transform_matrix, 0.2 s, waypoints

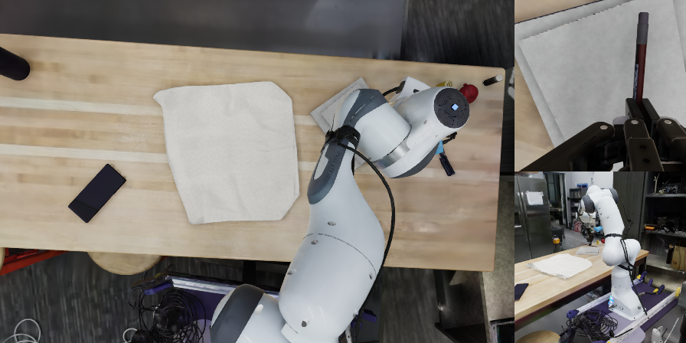R 610 -245 74, 3 5 -100, -46 89 3, 7. Camera 456 54 939, 0 -3 -100, 12 -99 3
matrix: -0.887 -0.460 0.026 0.610 -0.459 0.887 0.049 -0.245 -0.046 0.032 -0.998 0.074; gripper: 0.007

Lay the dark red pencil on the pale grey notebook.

matrix: -0.899 -0.438 -0.004 0.616 -0.438 0.899 0.001 -0.244 0.004 0.003 -1.000 0.058; gripper: 0.000
